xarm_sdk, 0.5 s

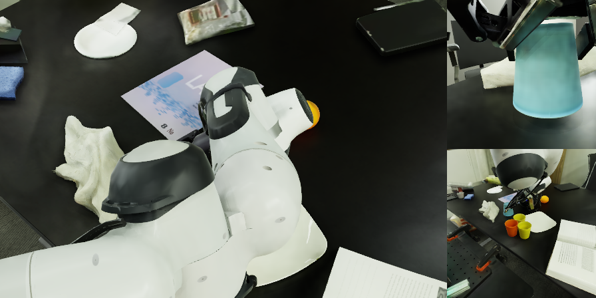R 552 219 78, -51 62 -60, 80 60 -6, 65. Camera 103 -364 958, 50 45 -74, 67 -74 0
arm.set_servo_cartesian([551.9, 218.5, 77.9, -173.9, -53.1, 121.8])
arm.set_gripper_position(648)

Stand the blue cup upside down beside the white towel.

arm.set_servo_cartesian([554.2, 217.3, 76.9, -173.5, -53.9, 121.4])
arm.set_gripper_position(250)
